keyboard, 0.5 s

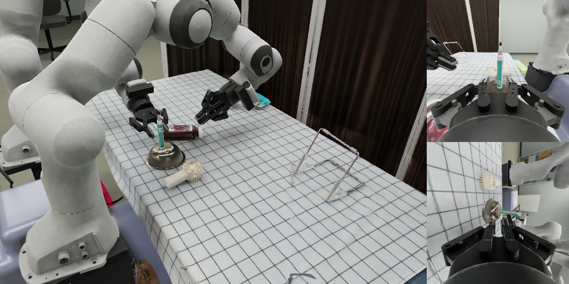R -38 531 973, -76 50 -41, -45 -86 -23, 14. L -182 561 938, 53 26 -81, -84 0 -55, 43. Camera 653, 0 54 84, 100 0 0

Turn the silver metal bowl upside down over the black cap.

L> a34 r29 w47
